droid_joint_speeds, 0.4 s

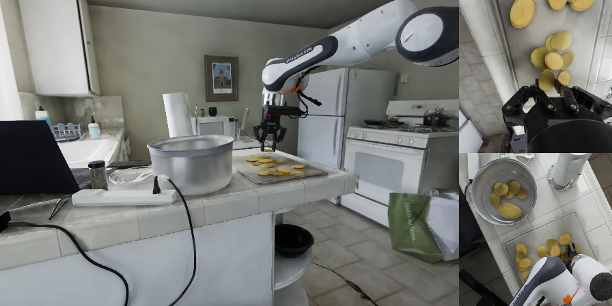R joints -10 42 1 -68 4 112 23, 754 -105 54, 6 9 -99, 57 81 10, 45. Camera 219 692 243, 67 -71 -21, -73 -68 -3

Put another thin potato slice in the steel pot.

[0.27, -0.21, -0.01, -0.07, 0.02, 0.02, 0.73, 0.60]
